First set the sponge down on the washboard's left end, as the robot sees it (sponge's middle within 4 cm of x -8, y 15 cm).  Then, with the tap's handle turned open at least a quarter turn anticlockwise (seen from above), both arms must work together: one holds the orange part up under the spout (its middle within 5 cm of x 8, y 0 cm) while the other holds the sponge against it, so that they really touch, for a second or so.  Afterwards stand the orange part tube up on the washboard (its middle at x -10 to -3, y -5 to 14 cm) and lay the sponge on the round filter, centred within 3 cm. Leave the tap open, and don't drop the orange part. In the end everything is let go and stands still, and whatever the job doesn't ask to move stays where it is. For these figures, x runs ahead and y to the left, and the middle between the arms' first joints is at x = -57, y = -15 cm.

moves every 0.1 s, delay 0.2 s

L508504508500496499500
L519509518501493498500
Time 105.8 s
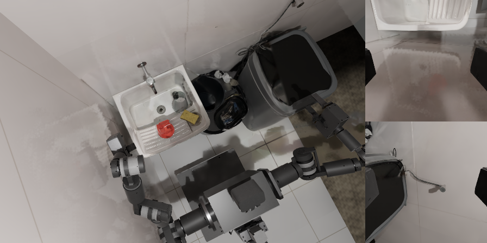C580 R650766325459538583485407534086e731782247 L437767271485594531541534415086e465746209

R501499501 L527516528502488498500e511493494
L531521535503483498500e514494497
L529522533504480497500
L525525531505477497500
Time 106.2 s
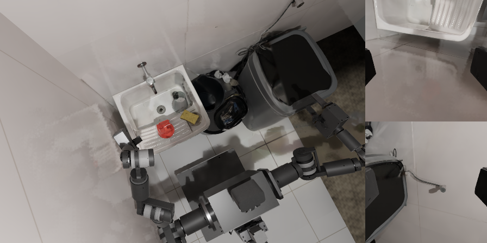C580 R650766325459538583485407534086e731782247 L446772281482593530558535427086e469746209

L525527530506476497500
L527529529506476497500
L528531527507476496500
L528531526508477496500
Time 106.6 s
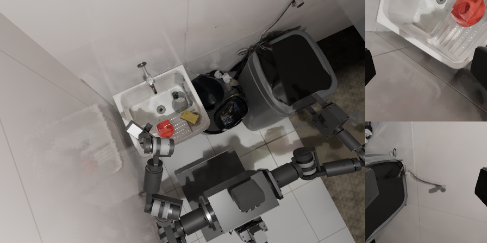C580 R650766325459537583485407534086e731782247 L456783293475592530582537456086e476745211

L532533525509477496500e514504508
L535535524509477496500e514506511
L542537522510480493500
L549541520511481491500
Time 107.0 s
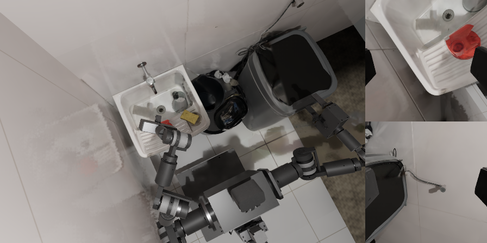C580 R650766325459537583485407534086e731782247 L468796304469589533594535495086e484746214

L553541515512482491500
L554542512512482491500e507505507
L554540508510485489500
L556541503508487488500
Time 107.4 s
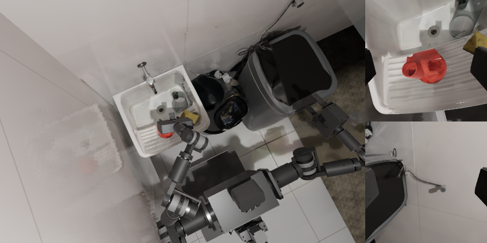C580 R650766325459537583485407534086e731782247 L488813311469587540594520529086e491748217

L551537499506489489500e501510513
L546534497505491489500
L532524497504493492500
L521516498502497496500
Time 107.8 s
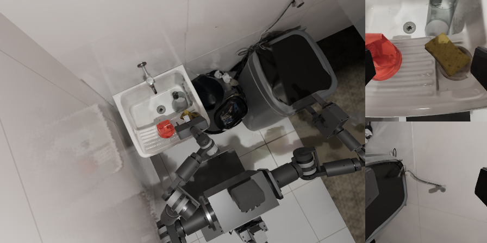C580 R650766325459537583485407534086e731782247 L509828312476586545588499547086e491751221

L511508499
L505504499
L503502499
L503502500
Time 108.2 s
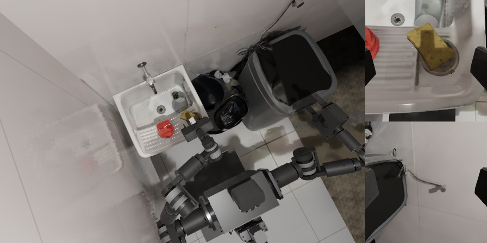C580 R650766325459537583485407534086e731782247 L514832312479586546587495549086e491753223

L503502500
L503502499
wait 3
L497509505501499500500
L495518510502498500500
L492532516502498500500
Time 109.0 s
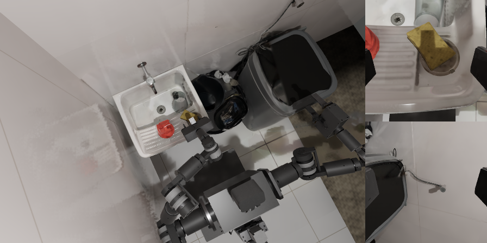C580 R650766325459537583485407534086e731782247 L514833312478586546586495550086e490755225

L489541521503497501500
L490539520502497501500
L492533517502498500500
L495526514
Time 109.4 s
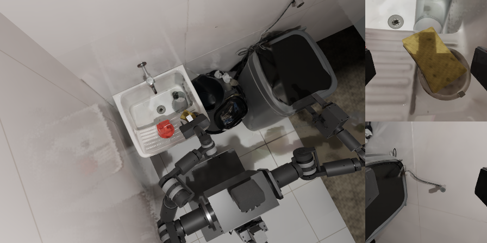C580 R650766325459537583485407534086e731782247 L510848320476584548584494553086e486765232

L497521512
L498518511
L498517509
L497513507
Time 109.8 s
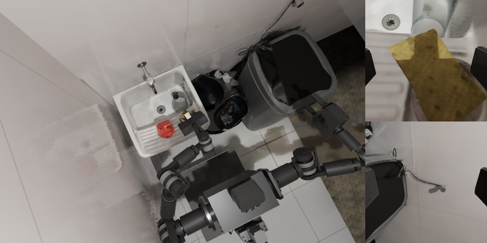C580 R650766325459537583485407534086e731782247 L508857326475583549583492555086e483776239

L497510505
L498507503
L499504502
L500501501500500500461
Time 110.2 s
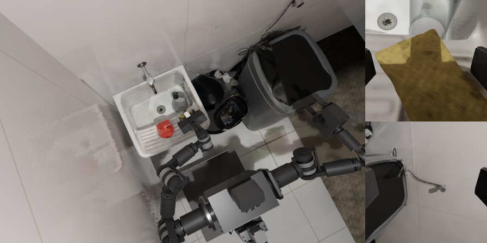C580 R650766325459537583485407534086e731782247 L507861328476584549584492554086e482782241

L500501500500500501461
L500501500500500501480
L501501499499500500494
hold
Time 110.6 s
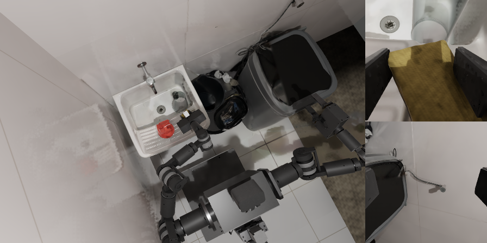C580 R650766325459537583485407534086e731782247 L506861329474583550583493555051e482783241

hold
hold
hold
hold
hold
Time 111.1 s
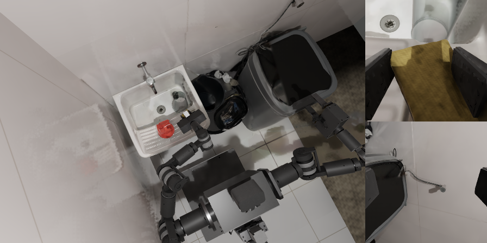C580 R650766325459537583485407534086e731782247 L506861329474583549583493555049e482784242

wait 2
L501500501500501500537
L502500502500501500537
L503501503500501500516
L504501503500502500500
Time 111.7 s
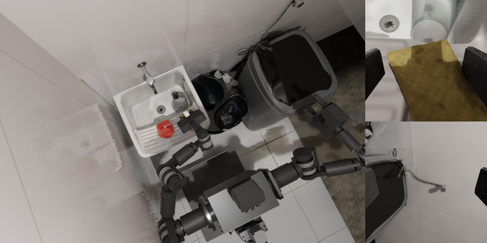C580 R650766325459537583485407534086e731782247 L507861329475583549584493554086e482785242

L504500503
L503499504500502500500
L501500503
hold
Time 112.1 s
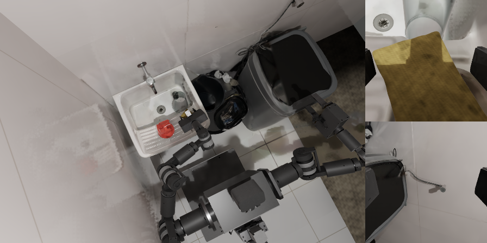C580 R650766325459537583485407534086e731782247 L509862330476584550586493551086e482787243

hold
hold
L497499495500498501500
L494498490499497502500
L493498488499497502500
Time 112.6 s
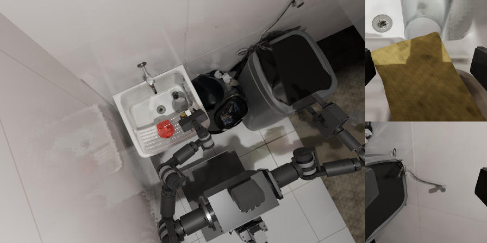C580 R650766325459537583485407534086e731782247 L509862330476583550585494552086e482787242

L492498488499497501500e503481494
L492498488499497502500e505479493
L492496489499497502500
L493497489499497502500
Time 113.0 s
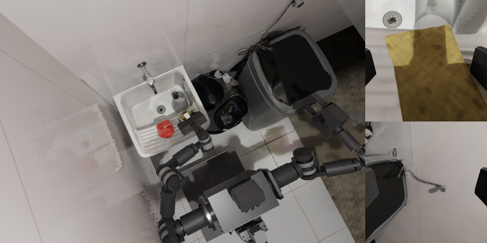C580 R650766325459537583485407534086e731782247 L505861325471583547583497556086e482782241

L493498489499497502500
L496499494e504491497
Le504494498
hold
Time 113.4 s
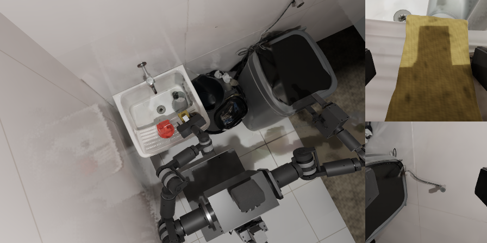C580 R650766325459537583485407534086e731782247 L503861321468584545581500558086e482779240

hold
hold
L502501502499503500500
L503502503498506500500
L503502503498506500488
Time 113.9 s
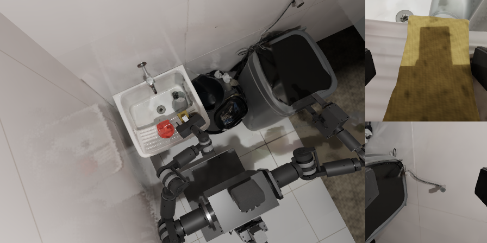C580 R650766325459537583485407534086e731782247 L503861321468584545582501557086e483778239

L502502503499505500488
L501502502500503500469e502496499
L500500501500501500472e504496498
L500499500500500500489
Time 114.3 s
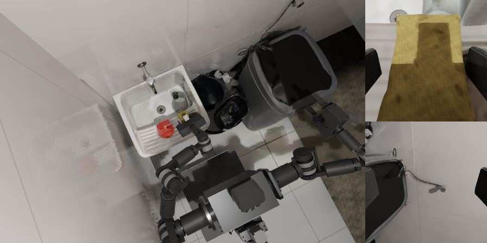C580 R650766325459537583485407534086e731782247 L505862322472585546586501551059e482778239

L500500500500500500494
L500500500500500500494
L500500500500500500494
L500500500500500500504
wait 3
L501490496
L503480491
L502473490
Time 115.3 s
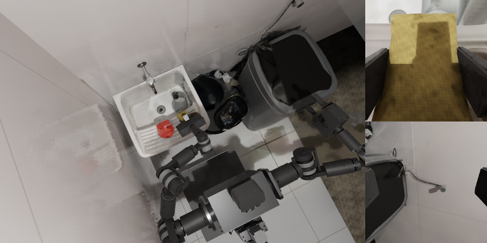C580 R650766325459537583485407534086e731782247 L505860321472585546586501550053e482776238

L501470490
L498459491499502499500e499469482
L496450492499504498500e496464476
L493442493500504497500
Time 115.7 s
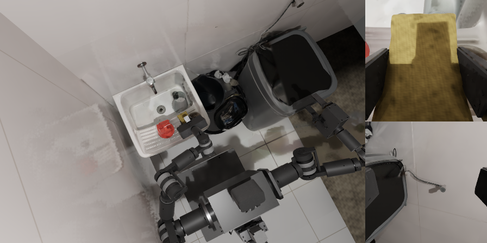C580 R650766325459537583485407534086e731782247 L505848316473585545587502549053e480767234

L492438492499505496500
L492436492499505496500e495472474
L492438493499504497500e503473475
L494446494500504497500
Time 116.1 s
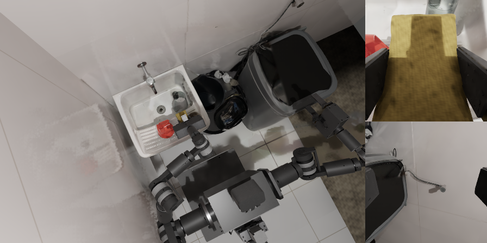C580 R650766325459537583485407534086e731782247 L502822313481587545591498542053e477756225

L495456494500503497500
L497471496e508490489
L498484497499501499500e512490490
L500493499
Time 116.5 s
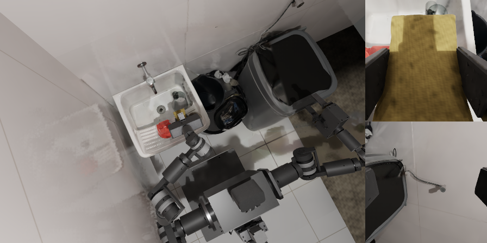C580 R650766325459537583485407534086e731782247 L500803311486588546592495539053e478750219

L500498500
hold
hold
hold
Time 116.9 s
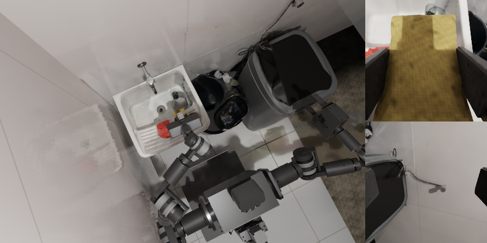C580 R650766325459537583485407534086e731782247 L500802311486588545592495538053e481748217

L499501499e500499499
L495505497498502502500e500498497
L490509495496504503500e501497496
L485513492494504503500e502496494
L481516488493505503500e502495493
L477517486492506503500e503493491
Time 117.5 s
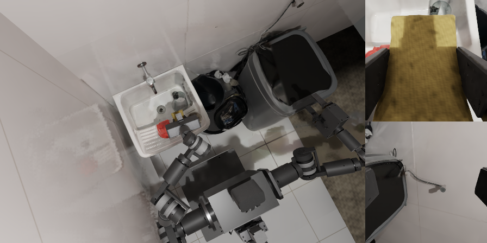C580 R650766325459537583485407534086e731782247 L496805309485590541594500534053e481747215

L474517484492506502500e505493490
L472515482492505500500e505492488
L471513481493505499500e506493488
L470510481495504498500e507492487
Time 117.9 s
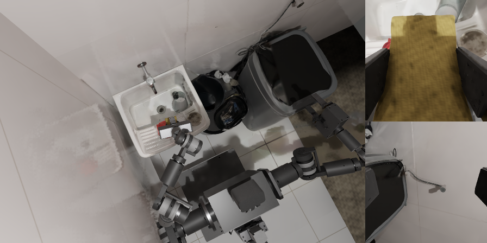C580 R650766325459537583485407534086e731782247 L485813302486594531597507524053e483744211

L471506482497503497500e508492486
L472501484500503496500e509493486
L473497486502502495500e510494486
L474493489504501495500e510495487
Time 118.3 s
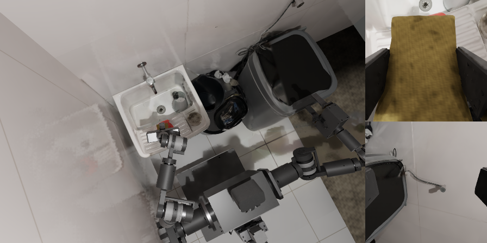C580 R650766325459537583485407534086e731782247 L473816294492596527599504517053e486741206

L476489492506500495500e510495487
L478487494508500496500e510496487
L480485495509500498500e510496488
L482485497509499498500e509497490
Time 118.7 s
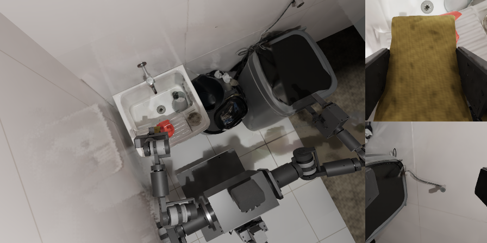C580 R650766325459537583485407534086e731782247 L463812290499594535599496515053e490739201

L485486498508499499500e506498493
L489490499506499499500e504499495
L493493500503499499500e502500498
L497497500e501500499
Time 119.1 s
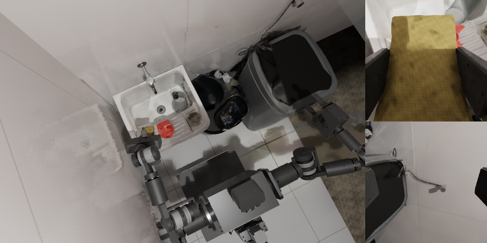C580 R650766325459537583485407534086e731782247 L456806289500589545599492515053e493738198

hold
hold
hold
hold
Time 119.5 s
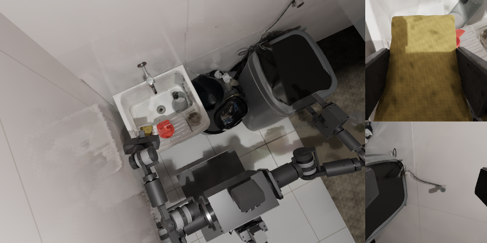C580 R650766325459537583485407534086e731782247 L455805289500589546598492516053e494738197

L499511499501498501500
L498522498501496502500
L496538496501493502500
L495551495502491503500e503497495
L494557495502490504500
L494557495502490504500
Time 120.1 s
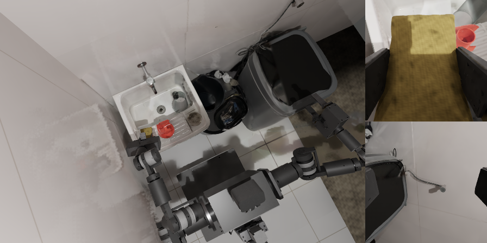C580 R650766325459537583485407534086e731782247 L454821287493588547597495525053e497738198

L496548498501492503500
L497538501501496502500
L497533504
L498532505
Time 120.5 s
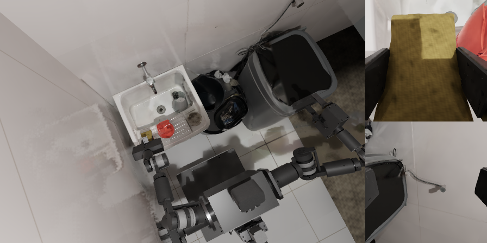C580 R650766325459537583485407534086e731782247 L452841287483586548593498536053e496739201

L499529505
L499526505
L499518503
L500512501
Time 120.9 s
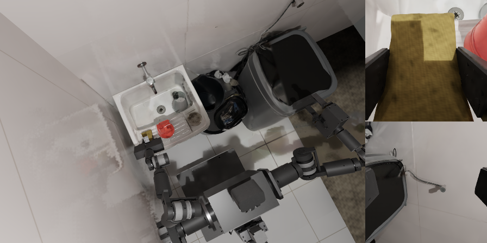C580 R650766325459537583485407534086e731782247 L451853289483586548593498536053e493742207

L500507500
L500505500
L500502500500500500516
L500501500500500500516
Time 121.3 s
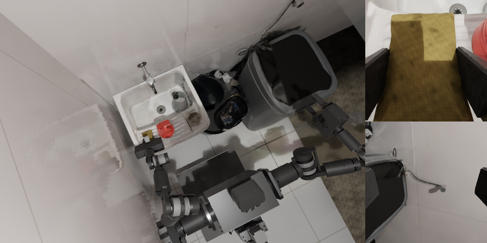C580 R650766325459537583485407534086e731782247 L451857289483586548593498536053e491744210

L500500500500500500507
hold
hold
hold
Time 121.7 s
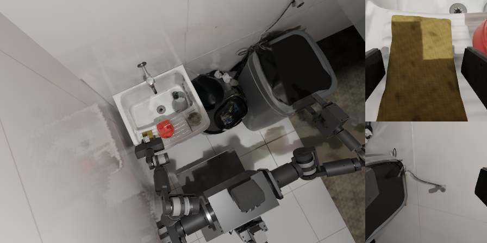C580 R650766325459537583485407534086e731782247 L451857289483586548593498536068e491744210

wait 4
L500490500
L500479499
L501471502
L502469505
L505462514502498499500
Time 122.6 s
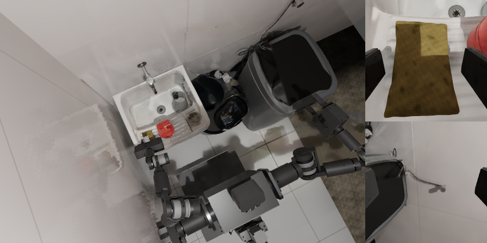C580 R650766325459537583485407534086e731782247 L451850289483586548593498536068e493742207

L507456521504496499500e502494488
L508450526504496500500e500495490
L508447528504497500500
L508445528510493501517
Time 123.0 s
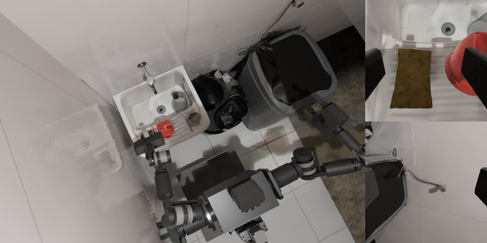C580 R650766325459537583485407534086e731782247 L454832297482584551591496540068e495740201

L508444526516489501517
L508443525519489502505
L507442524519488502500
L506449523519488502500
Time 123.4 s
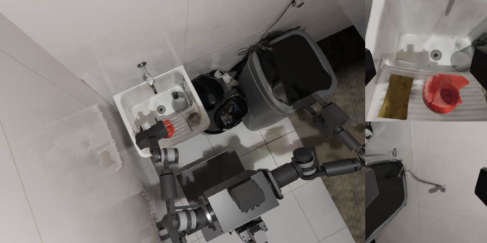C580 R650766325459537583485407534086e731782247 L457808309473572564584486552085e498738197

L504456523520488502500
L502470520515504506500
L500480517509519511500
L497488515508521511500e487498498
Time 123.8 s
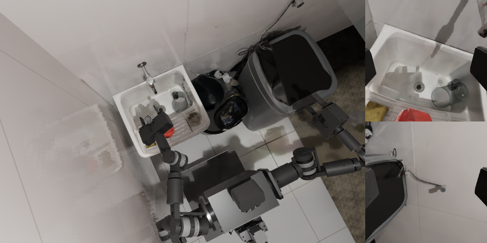C580 R650766325459537583485407534086e731782247 L459790319464552578580474554085e499737194

L497493516508521510500e494502507
L498499514507522511500
L497498514508521510500
L498497515511518509500e481507520
